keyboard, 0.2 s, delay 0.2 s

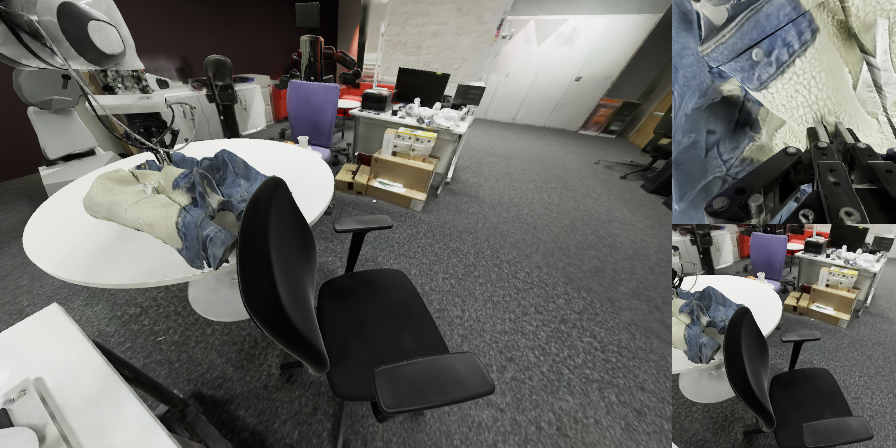R -480 265 589, 0 100 0, -91 0 -41, 10. Camera 513, 2 63 77, 100 -3 0

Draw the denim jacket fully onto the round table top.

> a10 f4 w24 x10
